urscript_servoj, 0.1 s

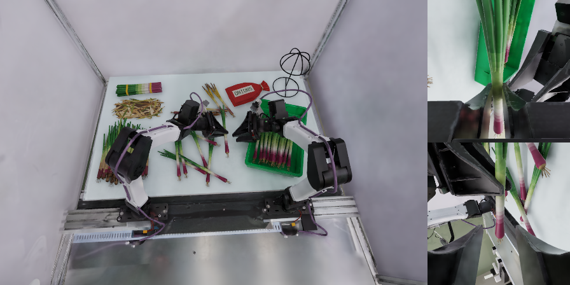R joints 10 88 50 -15 -58 38, 272 -99 148, 16 89 -42, -1 -42 -91, 42. L joints -33 106 61 8 37 -62, 309 -48 125, 21 -86 -47, 4 -47 88, 13. Camera -169 13 963, 45 -1 -89, -5 -100 -1
servoj([0.1702, 1.5325, 0.8670, -0.2640, -1.0165, 0.6571]) # right
rq_move(130) # right
servoj([-0.5842, 1.8421, 1.0618, 0.1461, 0.6446, -1.0857]) # left
rq_move(217) # left

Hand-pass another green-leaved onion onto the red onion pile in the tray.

servoj([0.1681, 1.5377, 0.8699, -0.2703, -1.0108, 0.6516]) # right
servoj([-0.5747, 1.8768, 1.0825, 0.2060, 0.6780, -1.0875]) # left
rq_move(222) # left
